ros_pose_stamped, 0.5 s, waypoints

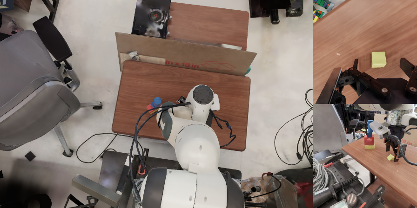R 556 -17 18, 0 1 -100, 46 89 0, 88. Camera 314 94 1239, 20 4 -98, 18 -98 0
pose: {position: {x: 0.5557, y: -0.0171, z: 0.0183}, orientation: {x: -0.236, y: -0.972, z: -0.002, w: 0.002}}
gripper: {position: 0.0880}

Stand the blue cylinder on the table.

pose: {position: {x: 0.5562, y: -0.0180, z: 0.0204}, orientation: {x: -0.236, y: -0.972, z: 0.002, w: 0.000}}
gripper: {position: 0.0876}
